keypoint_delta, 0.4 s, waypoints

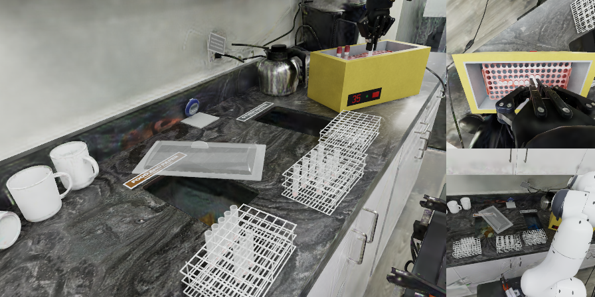R 468 232 1029, 0 100 0, -94 0 -35, 12. Camera 414, -3 49 87, 100 7 0

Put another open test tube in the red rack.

R497519505490501495512501503
